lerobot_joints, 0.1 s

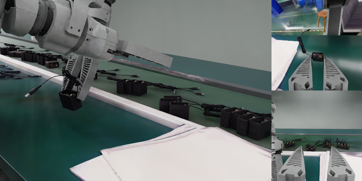R joints -128 3 8 -164 5 -17 6, 342 -248 184, 93 3 -36, 3 -100 0, 119. L joints -36 24 109 -95 -20 -22 -67, 263 -79 82, -49 -24 -84, -17 97 -18, 51. Camera -120 -776 303, 61 74 -26, 77 -64 0
{"right_j1.pos": -128.2, "right_j2.pos": 2.5, "right_j3.pos": 7.6, "right_j4.pos": -164.2, "right_j5.pos": 5.0, "right_j6.pos": -17.3, "right_j7.pos": 5.9, "right_grip.pos": 99, "left_j1.pos": -36.0, "left_j2.pos": 24.1, "left_j3.pos": 109.2, "left_j4.pos": -94.6, "left_j5.pos": -20.2, "left_j6.pos": -22.2, "left_j7.pos": -66.8, "left_grip.pos": 42}

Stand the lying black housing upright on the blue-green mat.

{"right_j1.pos": -128.2, "right_j2.pos": 2.5, "right_j3.pos": 7.6, "right_j4.pos": -164.2, "right_j5.pos": 5.0, "right_j6.pos": -17.3, "right_j7.pos": 5.9, "right_grip.pos": 99, "left_j1.pos": -31.4, "left_j2.pos": 14.8, "left_j3.pos": 111.9, "left_j4.pos": -77.1, "left_j5.pos": -30.6, "left_j6.pos": -30.8, "left_j7.pos": -71.4, "left_grip.pos": 30}
